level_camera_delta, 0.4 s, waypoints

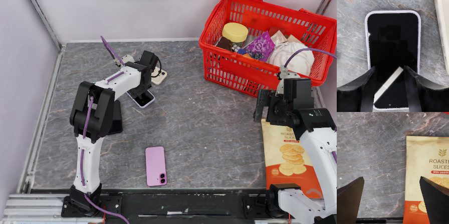R 301 774 419, -2 77 64, 99 9 -8, 83. L -164 927 626, -37 81 46, 77 -2 64, 38. Camera 957, -3 87 49, 100 3 0

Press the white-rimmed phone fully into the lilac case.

R500500500500500500500 L502501499499500499501
